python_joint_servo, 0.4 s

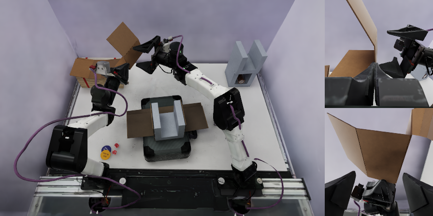R joints 33 129 115 13 -30 90, 471 146 330, 44 90 -1, -1 0 -100, 91. L joints -10 81 39 63 10 -20, 424 194 325, 88 -32 36, -42 -87 27, 1. Camera -203 21 949, 54 2 -84, 0 -100 -2
right.servo_j([0.583, 2.250, 2.009, 0.229, -0.523, 1.567])
right.gripper.move(0.091)
left.servo_j([-0.172, 1.415, 0.683, 1.102, 0.169, -0.357])
left.gripper.move(0.001)

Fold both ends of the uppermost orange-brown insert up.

right.servo_j([0.583, 2.252, 2.069, 0.177, -0.524, 1.568])
left.servo_j([-0.189, 1.407, 0.682, 1.090, 0.157, 0.416])
left.gripper.move(0.000)
